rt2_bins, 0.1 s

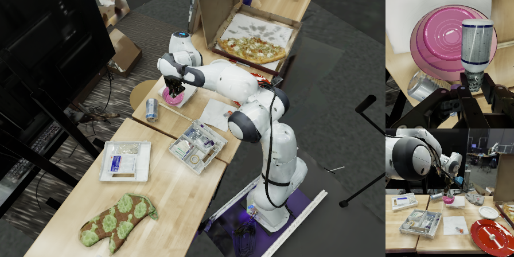R 660 32 123, -4 24 -97, -99 -10 2, 23. Camera 19 429 1169, 36 -30 -89, -64 -77 0

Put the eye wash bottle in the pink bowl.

0 128 128 128 127 128 128 255
